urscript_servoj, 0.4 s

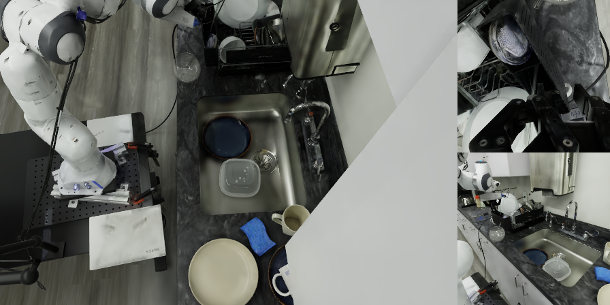R joints 40 6 3 -118 7 149 -20, 484 464 230, 25 32 -91, -83 55 -3, 42. Camera 394 -605 1152, 10 44 -89, 98 -20 1
servoj([0.7009, 0.1124, 0.0521, -2.0616, 0.1154, 2.5942, -0.3486])
rq_move(134)

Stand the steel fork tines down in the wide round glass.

servoj([0.6773, 0.2274, 0.0652, -1.8727, 0.1990, 2.4487, -0.5450])
rq_move(133)
